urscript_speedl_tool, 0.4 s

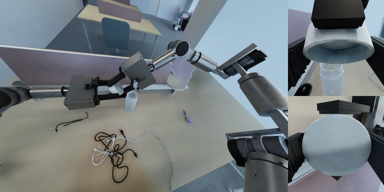R -55 287 250, -73 65 -21, -63 -76 -17, 70. L -65 296 247, 96 0 26, 26 0 -96, 68. Base. Head -20 54. Camera 547, 18 78 60, 97 -23 0

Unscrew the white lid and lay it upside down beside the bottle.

speedl(in_tool([0.002, -0.003, -0.008, -0.01, 0.01, 0.01]), a=5) # right
rq_move(0) # right
speedl(in_tool([-0.008, 0.000, -0.008, 0.00, 0.01, 0.00]), a=5) # left
rq_move(36) # left
set_base([0.000, 0.000, 0.000])
set_head([0.00, 0.00])
